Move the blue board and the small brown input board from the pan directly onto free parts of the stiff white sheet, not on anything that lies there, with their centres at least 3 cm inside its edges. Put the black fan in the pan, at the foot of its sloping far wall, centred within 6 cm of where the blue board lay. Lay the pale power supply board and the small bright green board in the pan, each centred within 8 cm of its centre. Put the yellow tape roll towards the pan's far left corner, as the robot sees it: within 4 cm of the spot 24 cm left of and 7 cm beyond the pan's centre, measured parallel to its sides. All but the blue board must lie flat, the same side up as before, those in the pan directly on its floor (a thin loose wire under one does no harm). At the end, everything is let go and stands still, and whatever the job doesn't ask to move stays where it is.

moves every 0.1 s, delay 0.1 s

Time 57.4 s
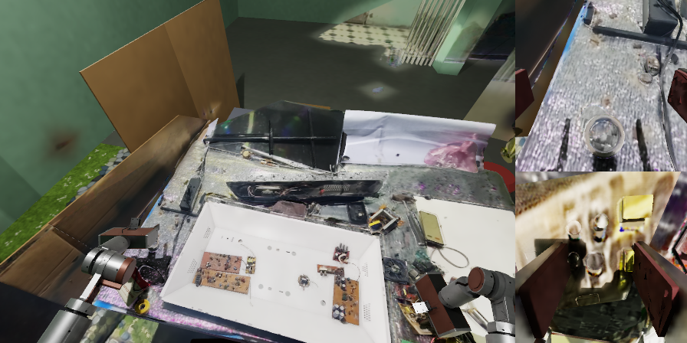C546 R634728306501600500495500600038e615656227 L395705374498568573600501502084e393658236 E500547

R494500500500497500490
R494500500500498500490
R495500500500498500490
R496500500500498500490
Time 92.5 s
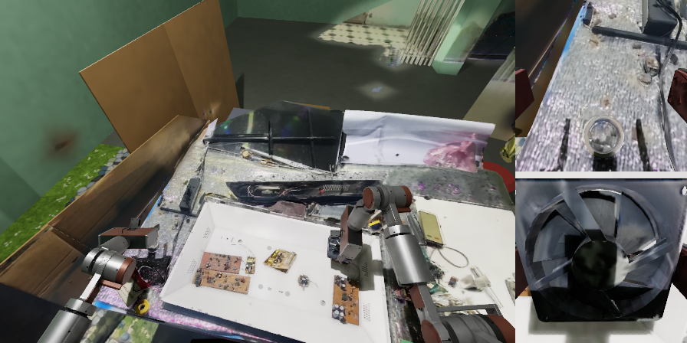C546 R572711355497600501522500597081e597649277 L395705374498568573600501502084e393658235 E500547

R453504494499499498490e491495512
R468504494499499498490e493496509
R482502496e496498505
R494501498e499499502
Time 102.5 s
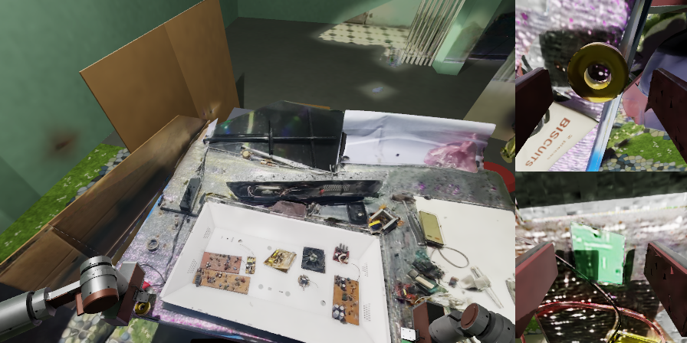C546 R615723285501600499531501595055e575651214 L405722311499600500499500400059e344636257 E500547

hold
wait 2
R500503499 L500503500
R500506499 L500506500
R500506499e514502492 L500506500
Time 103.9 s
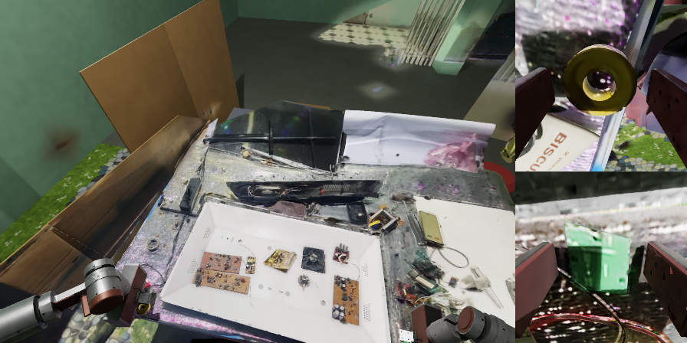C546 R615728284501600499531500595054e583652209 L405727311499600500499500400057e347639254 E500547

R500502500 L500503500e505505495
R500502500 L501503499
Re508500496
R500502500e510500495 L500502500
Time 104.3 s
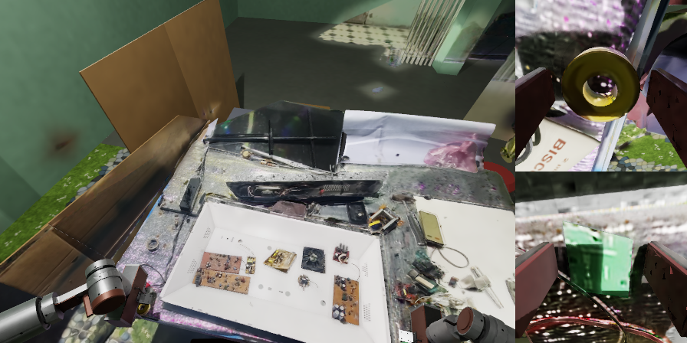C546 R615729284501600499532500595054e583652209 L405728311499600500499500400057e348640253 E500547

R501503499 L499503500
R500503499 L500502500
L500501500
R500501500 L500502500
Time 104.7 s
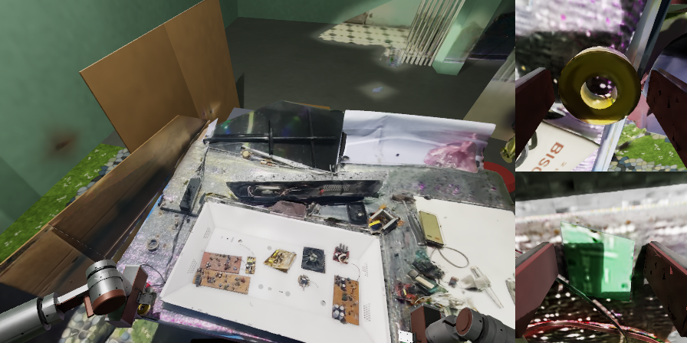C546 R616730284501600499531500595054e586652208 L405729311499600500499500400057e349641253 E500547

R500502500 L500502500
R500503500 L500502499
L500502499
R500500500500501500460 L500501500499500500460
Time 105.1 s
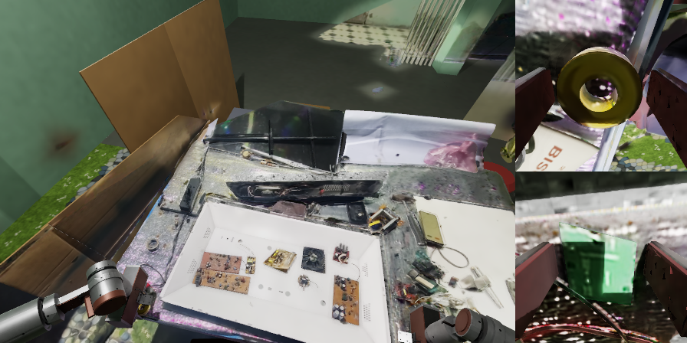C546 R616730284501600499531500595054e586652208 L405730311499600500499500400057e349641253 E500547

R500500500500501500460e505500498 L500500500499500500460
R500500500500500500461e506500498 L500500500500500500460
R501500500500500500461 L500500500500500500460
R500500500500500500461 L500500500500500500460
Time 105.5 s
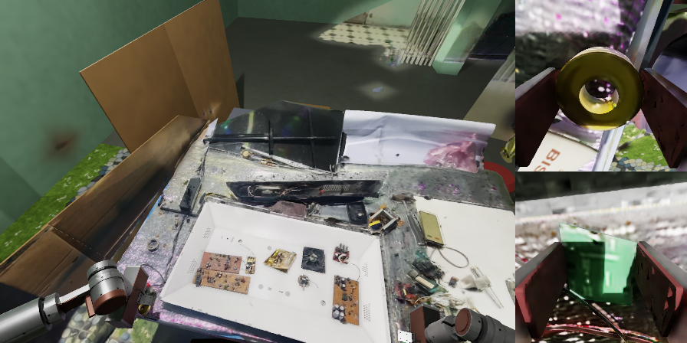C546 R616730284501600500532500595040e587652208 L405730311499600500499500400046e349641253 E500547

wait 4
R499499506 L500497500
R497497512 L500495500
R498496511 L500491500
R499495509 L500487500
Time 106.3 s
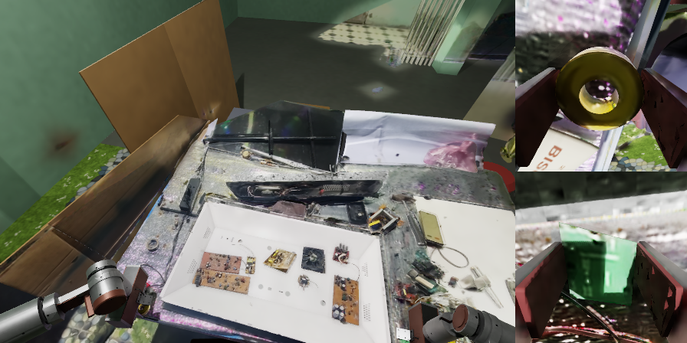C546 R615730286501600499532501595040e587652210 L405729311499600500499500400046e349641253 E500547

R499495507 L500487500
R499493504 L500488500
R500490501 L500487501
R500489500 L500486501
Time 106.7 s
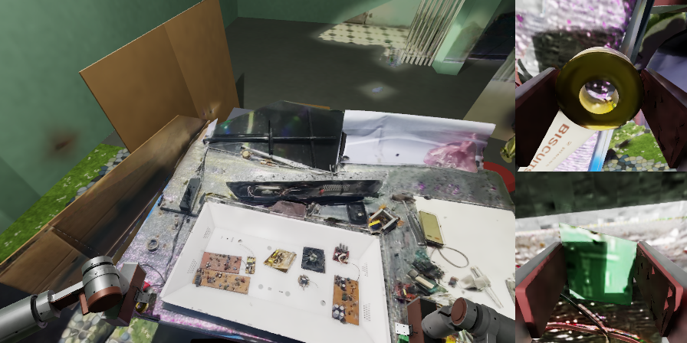C546 R614727288501600499532501595040e587653212 L406723311499600500498500400046e347639253 E500547

R500489500 L500486500
R500489500 L499486500
R500489500 L499486500
R500489500 L500487500
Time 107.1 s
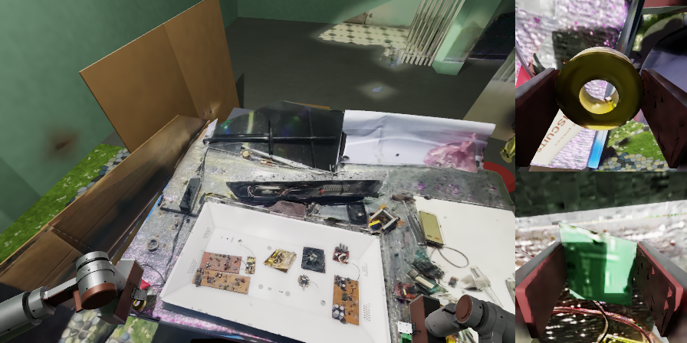C546 R614723288501600499532501595040e587653212 L405717311499600500498500400046e346638254 E500547

R500493500 L500491500
R500493500 L500491500
R501490500 L500488500
R501489500e507501500 L500486501
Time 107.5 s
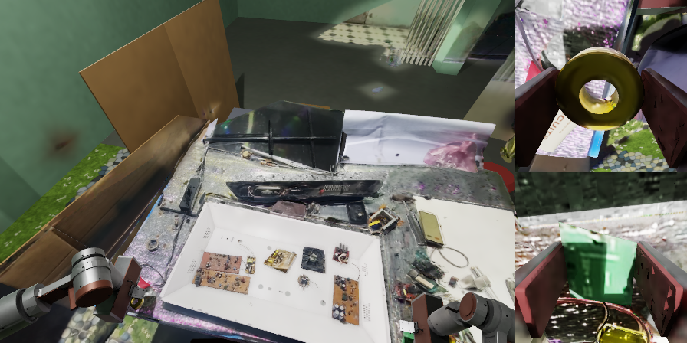C546 R614719288501600499531501595040e587653212 L406712311499600500498500400046e345637255 E500547

R500489501e508501500 L500486501
R500489500 L500486500
R500489500 L500486500
R500490500 L499487500
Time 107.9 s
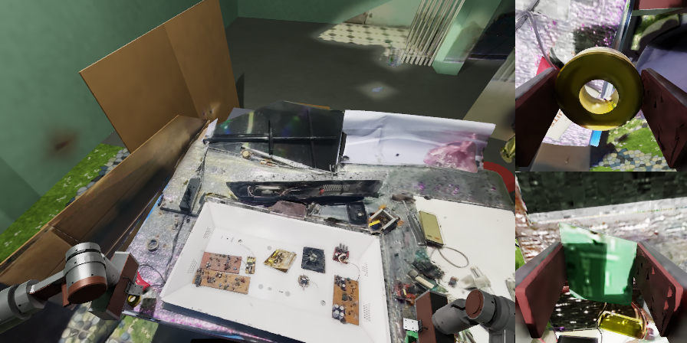C546 R614714288501600499532501595040e589654213 L406706311499600500498500400046e344636257 E500547

R500493501 L499491501
R500497500 L500497501
R501500500
hold
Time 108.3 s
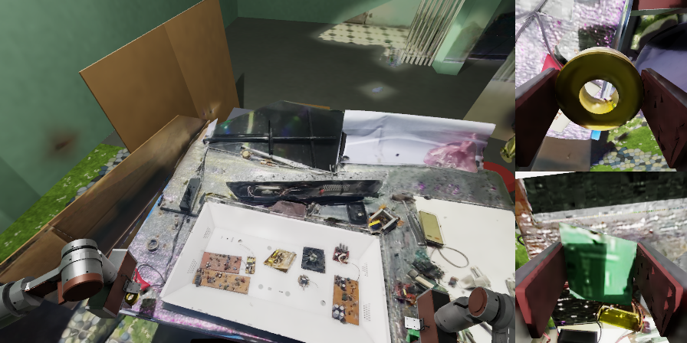C546 R614712288501600499532501595040e590654213 L405703311499600500498500400046e344636258 E500547

hold
R494500504501499501490e500500502
R480502515502498504490e498502508
R461502529502495506490e497504518
R443501540503492508490e496505525
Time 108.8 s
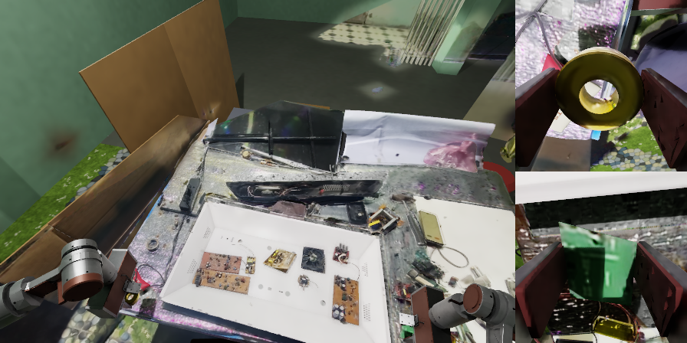C546 R611712291498600500531500595040e590654215 L405703311499600500498500400046e344636258 E500547

R427499547504490509490e495505531
R416496549504488510490e494505537
R409492546503486509490e494504542
R407490540502485507490e494502545
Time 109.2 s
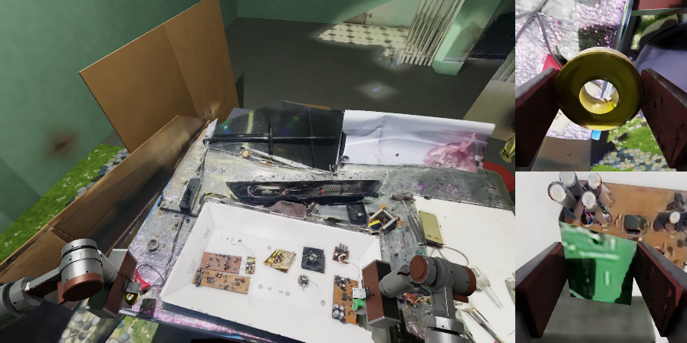C546 R575711311483598503514499599040e587656230 L405703311499600500498500400046e344636258 E500547

R410489532502484505490e495500547
R417490523501484502490e496497548
R428493516501485498490e496495549
R442498511501486495490e497492548
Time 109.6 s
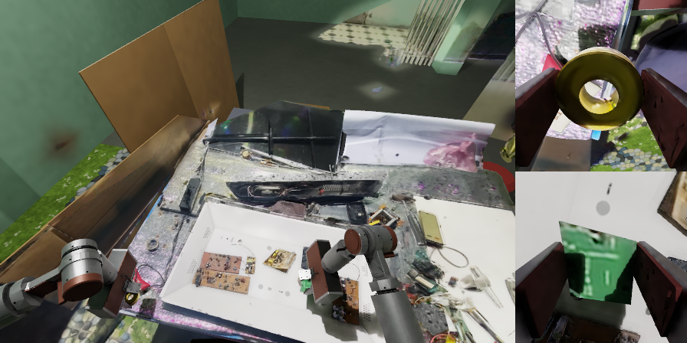C546 R536708322477597500491498600040e584656250 L405703311499600500498500400046e344636258 E500547

R457503508501488493490e498490546
R472506508501491491490e499489543
R484508509501492490490e499487540
R493508510502494490490e500488534
